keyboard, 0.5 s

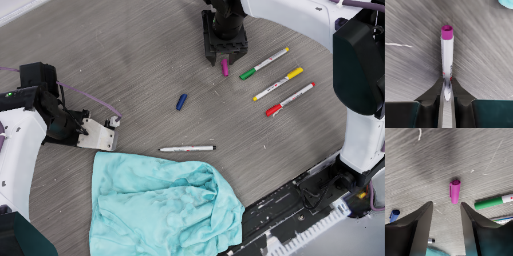R 68 716 306, -5 100 5, 99 4 11, 38. L -303 746 136, 0 100 -2, -15 -2 -99, 9. Camera 759, 0 98 19, 100 0 0

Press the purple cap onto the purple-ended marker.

R> d3 f14 s2 k2 l2 L> r1 w2 x9
